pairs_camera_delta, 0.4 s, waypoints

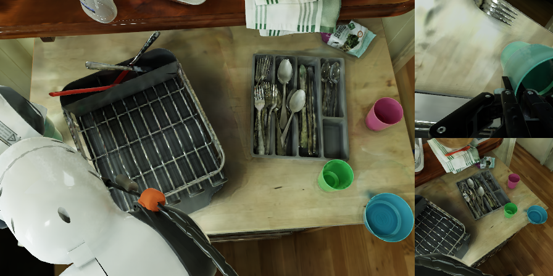R -404 2 933, -1 27 96, -56 -80 22, 5. Camera 1022, 0 -30 -95

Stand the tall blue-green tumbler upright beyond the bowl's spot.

position x=-9 y=+0 z=+10 rotation rx=+0.8 ry=-1.5 rz=+0.1 grip=-5
